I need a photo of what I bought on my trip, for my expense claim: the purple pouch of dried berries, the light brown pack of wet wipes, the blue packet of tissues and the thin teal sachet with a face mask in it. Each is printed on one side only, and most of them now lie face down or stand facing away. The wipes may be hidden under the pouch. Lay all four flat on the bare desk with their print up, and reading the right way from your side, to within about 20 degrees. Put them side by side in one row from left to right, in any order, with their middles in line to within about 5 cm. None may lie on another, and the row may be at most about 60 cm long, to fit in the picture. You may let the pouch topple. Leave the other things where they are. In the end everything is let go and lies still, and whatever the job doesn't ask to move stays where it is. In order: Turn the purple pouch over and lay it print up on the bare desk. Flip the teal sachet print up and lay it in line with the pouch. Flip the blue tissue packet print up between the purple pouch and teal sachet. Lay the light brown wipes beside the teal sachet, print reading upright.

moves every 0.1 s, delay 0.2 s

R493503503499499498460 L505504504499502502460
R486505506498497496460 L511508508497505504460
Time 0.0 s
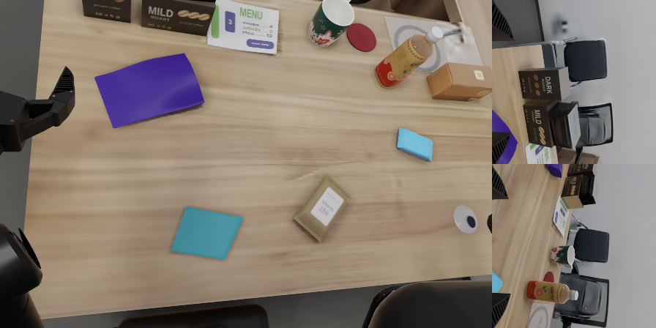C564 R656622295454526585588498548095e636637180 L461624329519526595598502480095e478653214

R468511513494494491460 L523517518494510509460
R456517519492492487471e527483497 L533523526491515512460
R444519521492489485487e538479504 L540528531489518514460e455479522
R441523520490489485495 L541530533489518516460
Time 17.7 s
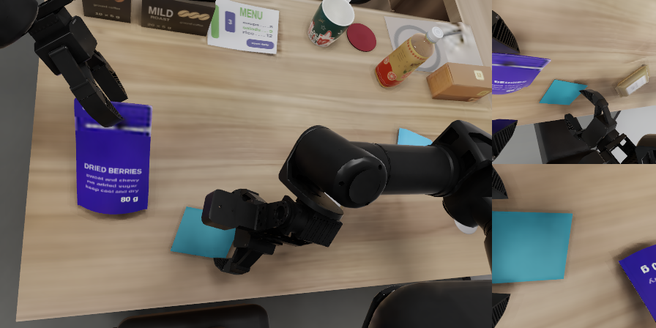C564 R538676278468595504513500599095e630608289 L490640316561564453502440420080e441583262

Re500489504 L499495503
Re500490504 L500498501e502491502
Le502492502
L497501500
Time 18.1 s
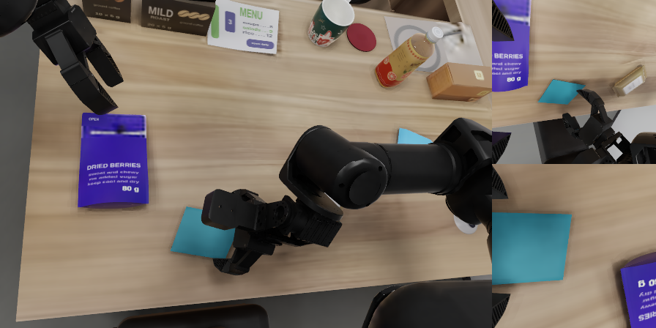C564 R538676278467594504513500599095e630607290 L490637317561564453501440420095e442582264

hold
hold
hold
hold
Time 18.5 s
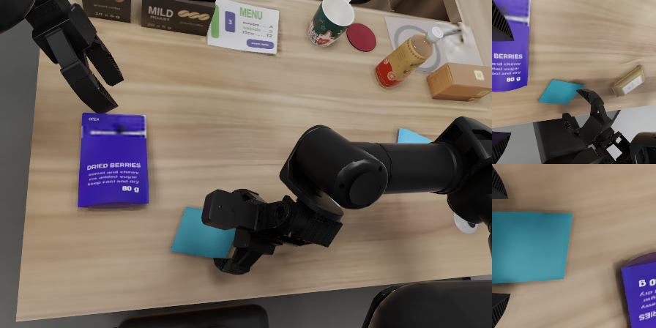C564 R538676278468595504513500599095e630606290 L490637318561564453502440420095e442580264

hold
hold
R500504501
R500508501
R500512500
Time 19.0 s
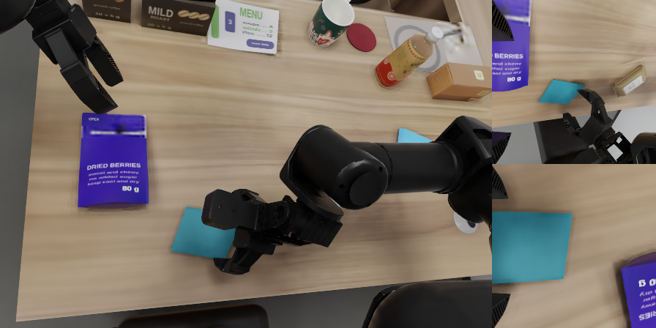C564 R538676279467594504513500599095e630606290 L490637317561564453502440420095e442580264

R500514500
R500513499
R501512498
R500509499
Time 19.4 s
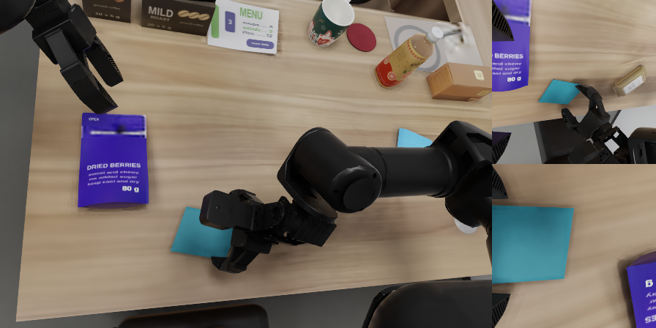C564 R538681279467594504513500599095e630608289 L490637317561564453502440420095e442580264

R500507499e499498501
R500504499500500500480e499496502
R501501500500500499480
R500500500500500500483
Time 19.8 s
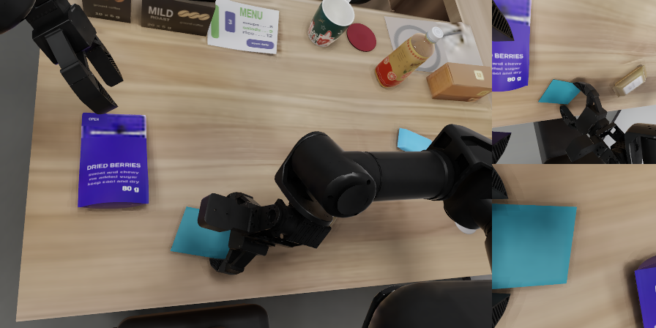C564 R538684279467594504513500599092e630609289 L490637317561564453502440420095e442580264

R500501500500500500487
R499500499500500500487
R500501499500500500487
hold
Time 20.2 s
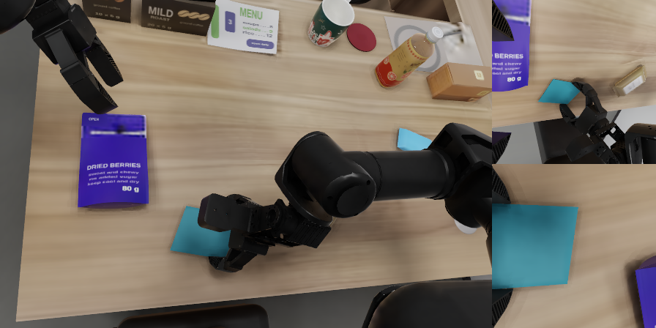C564 R538684279468595504513500599088e630608289 L490637317561564453502440420095e442580264

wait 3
R500495500 L503499502500499498500
R500491500 L506497503500498497500
R499478503500500501490 L512494507501495493500
R499469505500500502490 L518490510501493489500
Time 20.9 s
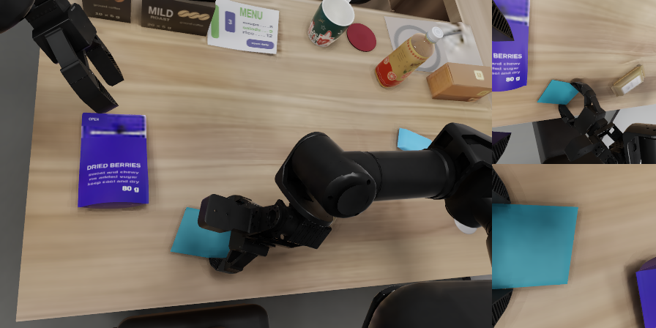C564 R538683278468595504513501599088e630608289 L491637318562563453502440420095e442580264

R499464517500502509490 L521488512501491485500
R501464524498503515490 L524487514502490483500
R503465531497505521490 L524486515502490483500e497509496
R502466533496505524490 L525485515502490482500e498510497
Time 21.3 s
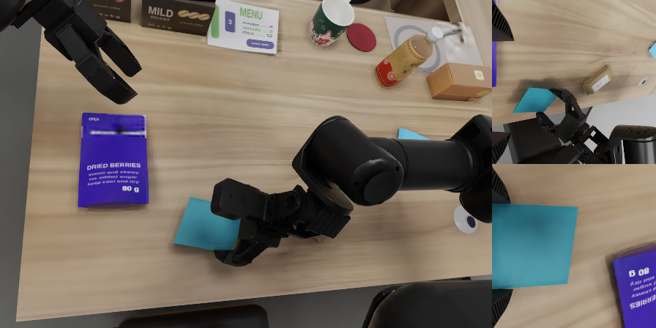C564 R538670284457590502515505599088e639603287 L501632323579549463499441419095e442583263

R504467535496505524490 L524486515502489483500
R503467535496505524490 L524487515501489483500
R504468535495506524490 L525486514501490482500
R505470536495506524490e523508471 L525487514502490482500
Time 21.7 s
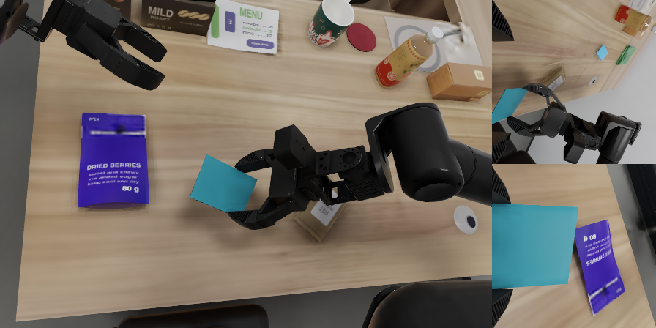C564 R538657296431572501517515597088e657603277 L510626329592531476497444417095e441587262

R506470538495506524490e516512476 L525487514502490483500
R506470538495506524490 L525486513501491483500
R506471539495506524490 L526486513501491482500
R506471538495506523490 L527487513502490482500
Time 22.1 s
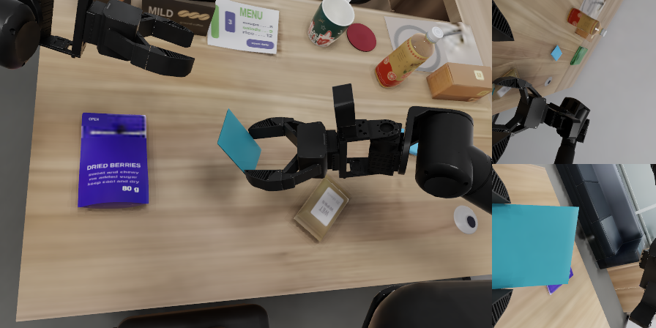C564 R539643310410543502515528595088e666605266 L521619336599506492496448415095e441595260

R505471538495506523490 L530490510501490482500e508533494
R504469538495506524490 L533491507501491482500e511536495
R505472536495505523490 L532493502501492484500
R505474534495505522490e481526500 L529496500501493487500
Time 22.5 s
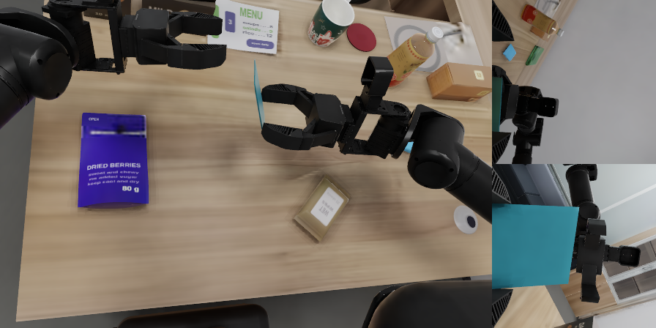C564 R541630325401509508510539591088e665611263 L533614342598481506496451413095e444605259

R503482525497504515490e484522500 L520498499500495490500
R502488516498503509490 L513500499500497494500
R502492508499501505490 L505500500500499497500
R501497502 L502499499
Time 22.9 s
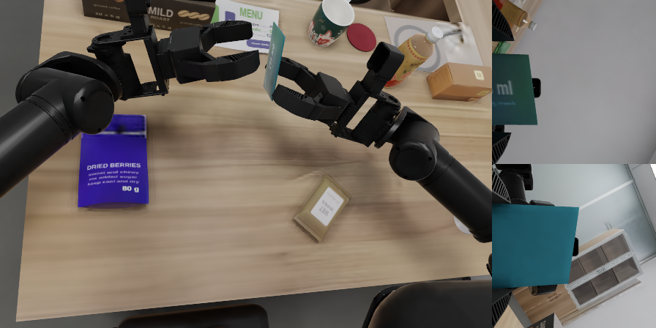C564 R543620337403482514504546588088e659619264 L544612342592464515496453412095e448614258

hold
hold
R500498501
R500498501
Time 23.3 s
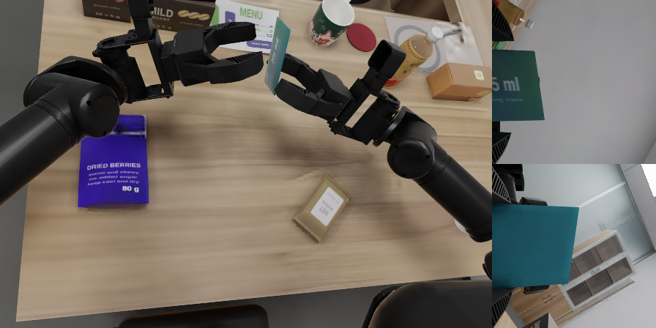C564 R543620338403481514503547588088e658620264 L545612342592463515495453412095e449615258

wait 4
L505500501499499500500
L510500501
L514499499
L516499499
L514499499
L512500499
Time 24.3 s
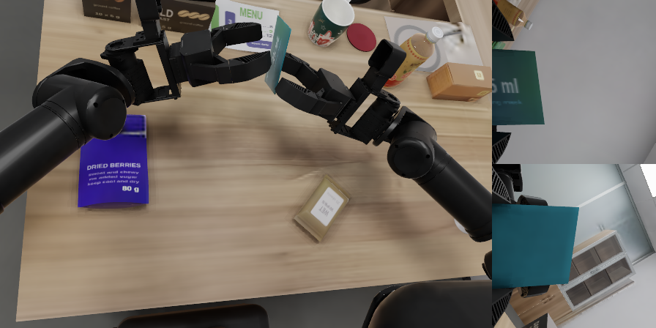C564 R543619338403481514503547588088e658620264 L548611342592463516496452412095e450616259

L507500500
L504500500
L502500500499500500479
L502500500500500500479
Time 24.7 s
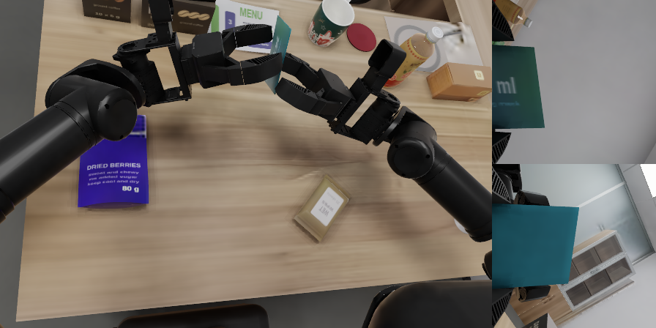C564 R543619338403481514503547588088e658620264 L552611342591463516496452412095e452617260

L501500499500500500482
L501501499500500500486
L501501499500500500486
L501501500500500500486
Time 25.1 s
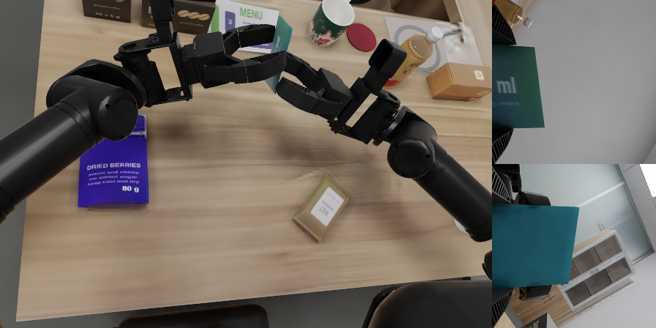C564 R543619338403480514503547588088e658620264 L552611342591463516496452412089e452617260

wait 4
R500500500500500500514
R500500500500500500507
R500500500500500500506
hold
hold
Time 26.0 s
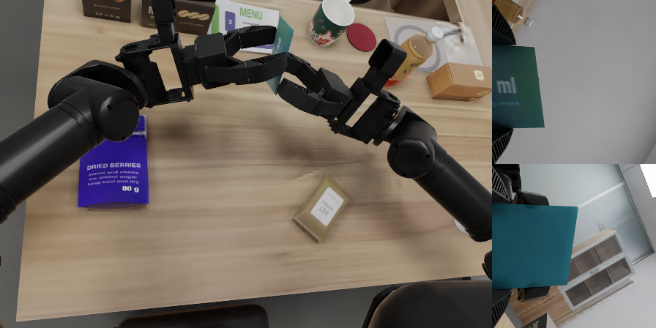C564 R543619338403480514503547588092e658620264 L553611342591463516496452412089e452617260

hold
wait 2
R505500500
R509499500
R522499501 L496500500
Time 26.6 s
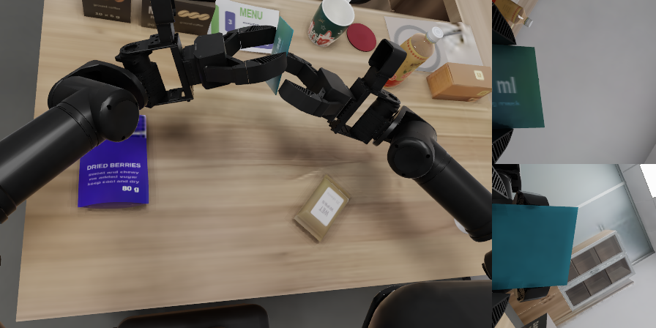C564 R543619338403480514503547588095e659620264 L553611342591463516496452412089e452617260

R532499501500500499500 L493500500
R543506502501500492500 L490504498501501503490
R548513501501499486500 L489508496502501506490
R556520503502498480500 L494517494503502514490
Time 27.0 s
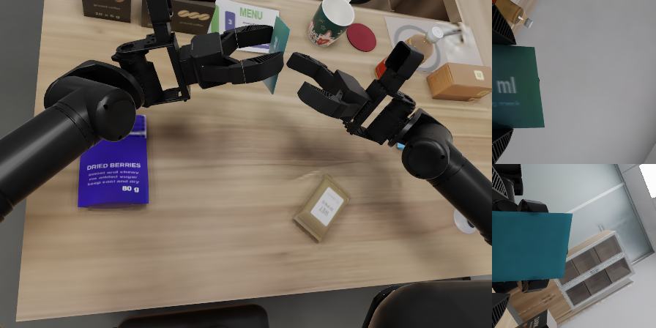C564 R553619338402483513504547588095e663616261 L551612342592463516496452412089e451616259

R561525504502496476500e520472489 L502524490504504520490
R564528506502497474500e515476491 L506525488506505523490
R564526507503498474500 L507527487506506525490
R564527505503497474500 L507528487505506525490
